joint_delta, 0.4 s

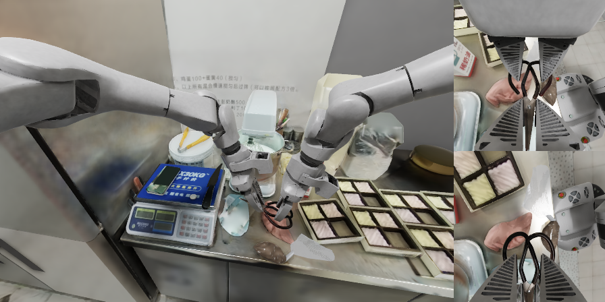R joints 75 -43 -142 -119 -92 45 -12, 436 -152 156, 6 16 -98, -94 33 -1, 45. L joints -51 23 118 -93 -57 27 -44, 457 -90 162, -13 -41 -90, -96 30 0, 22. Base. Camera 54 24 685, 81 0 -58, 0 -100 0

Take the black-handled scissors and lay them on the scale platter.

R548495489530492539408501 L498505502497500499497478 B500500500
